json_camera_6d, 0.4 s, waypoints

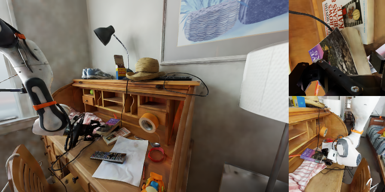R -312 262 680, 75 31 58, -36 93 -2, 72. Camera 435, 1 -98 -19
{"arm": {"position": [-0.312, 0.262, 0.680], "rotation": [0.550, 0.194, -0.813, -0.362, 0.932, -0.022], "gripper": 0.072}}

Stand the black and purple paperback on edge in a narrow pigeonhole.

{"arm": {"position": [-0.299, 0.264, 0.689], "rotation": [0.582, 0.156, -0.798, -0.351, 0.933, -0.074], "gripper": 0.072}}
